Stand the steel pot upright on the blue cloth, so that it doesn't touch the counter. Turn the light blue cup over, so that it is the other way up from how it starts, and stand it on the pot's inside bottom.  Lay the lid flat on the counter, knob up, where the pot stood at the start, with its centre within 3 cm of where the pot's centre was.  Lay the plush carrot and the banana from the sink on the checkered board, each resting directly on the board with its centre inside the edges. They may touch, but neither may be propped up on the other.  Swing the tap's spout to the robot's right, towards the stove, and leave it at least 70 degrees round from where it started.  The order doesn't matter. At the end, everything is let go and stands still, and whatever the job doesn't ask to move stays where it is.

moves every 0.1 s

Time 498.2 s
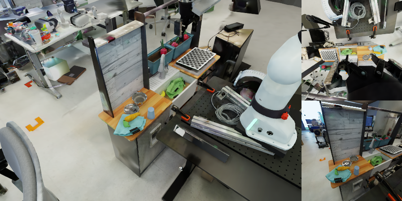C545 R547608448515598511430518431084e628509370

R496511511499505501481
R491522522499509502481
R485539540498517503484
R480552553497522503493
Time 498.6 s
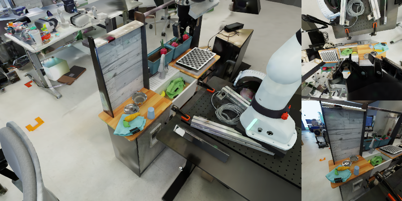C545 R545613453513599510424517437065e624509374

R475559563496525504500
R471562568496526504500
R469563569496527504500
R468562569497527504500
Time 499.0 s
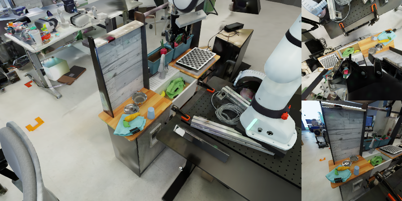C545 R540631470511599505410512458065e609511392

R467562568497527505500
R467561568498527506500
R467561568498527506500
R468561569499527506500
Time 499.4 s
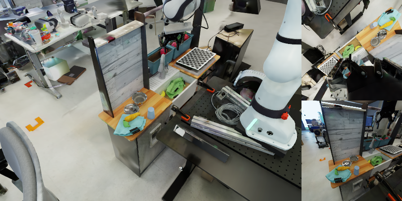C545 R533648487506600501402506482065e596519411

R468562569499527505500
R469564569500526505500
R473561562500521504500
R477558555500516503500
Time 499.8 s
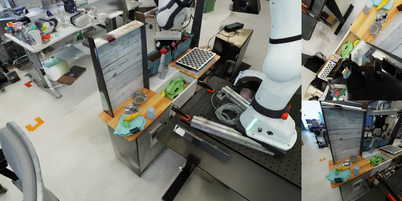C545 R527666504502600500400502505065e586533426

R483554547500511503500
R486550541500507502500
R494545533500504502500
R501542527500503501500
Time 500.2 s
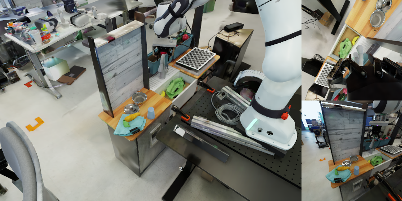C545 R525679512501600500401501511065e582545435

R515529515
R527516504
R537505501
R544498500
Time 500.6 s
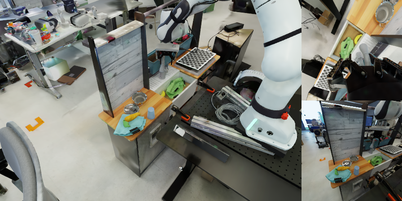C545 R532688515501600500401501513065e583549439

R548494505
R550491510
R546491518
R541491525
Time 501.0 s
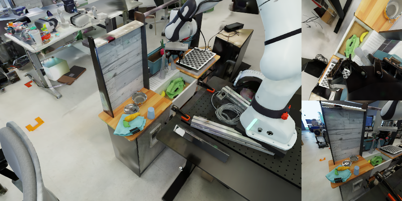C545 R545688519501600500401501513065e588547440

R532492532
R524493538
R513495541
R506498541
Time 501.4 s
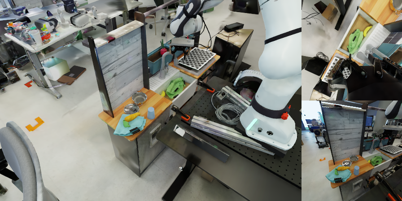C545 R553685528500600501401500513065e592548443

R501502530
R498504520
R498504511
R498503506
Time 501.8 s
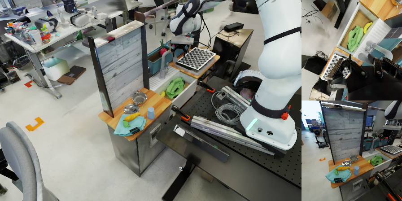C545 R553686534500600501401500513065e592551445

R499501504
R500500504
R500499503
R500500503
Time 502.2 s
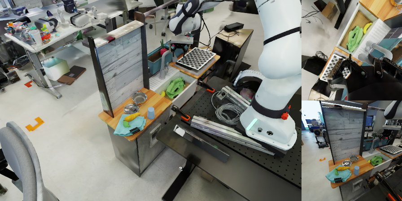C545 R553686534500600500401500513065e592552446

hold
hold
hold
hold
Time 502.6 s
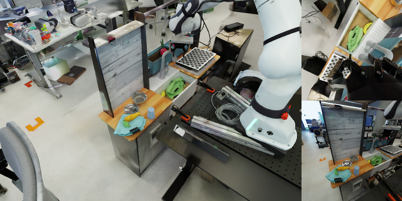C545 R553686535500600500401500513065e592553446

hold
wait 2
R506497485501501501470
R513494471501502501470
R498494453502507505473
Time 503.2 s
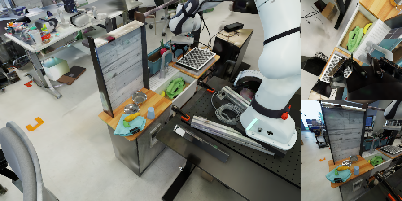C545 R553686534500600499401500513054e592553446

R482493437502513509482
R464499428504519513491
R455505423505522515500
R459523430506524515500
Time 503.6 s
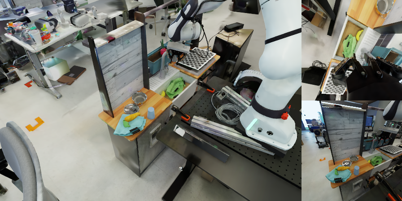C545 R542690517487599503405487529035e590547441

R468540439507525515500
R478556453507525514500
R483569464508524514500
R485578475508522513500
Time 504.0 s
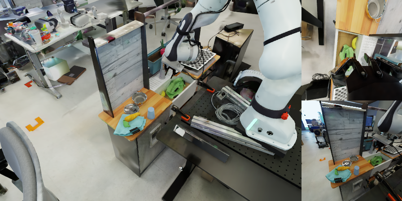C545 R534706502477596514416473548035e586554444

R484581483508521513500
R483578494506516511500
R480573504505513509500
R480561512504509507500
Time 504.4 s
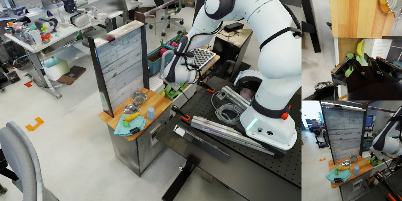C545 R533730496474594521425467557035e585576451

R479549516504506506500
R481527515503504506500
R482508511503503505500
R484496508503502505500
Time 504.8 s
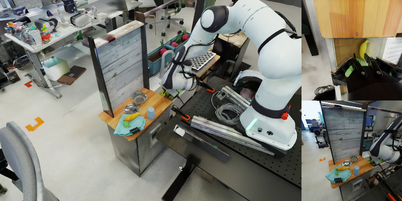C545 R532742499473594523428465560035e584589452

R485491505503501504500
R486490503503501504500
R488491501502501504500
R489492501502501503500
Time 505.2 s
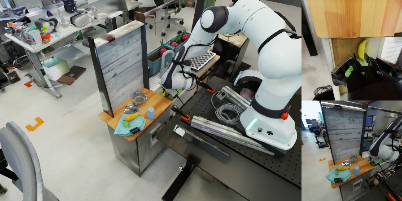C545 R531741500473593523428464560035e584590452

R489492501502501503500
R491493500502501503500
R494495500
R498497499
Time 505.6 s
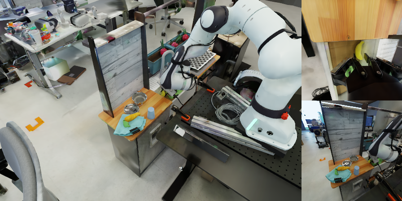C545 R528739501471592526429461559035e584590452

R502499498
R503500498
R503500498
R502500499
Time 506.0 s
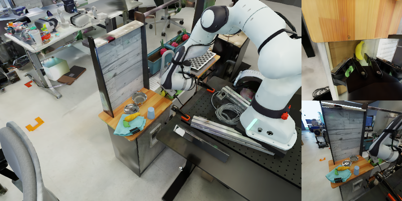C545 R528739500470592526430461560035e584590452

hold
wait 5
R497507504
R494515507
R491523510
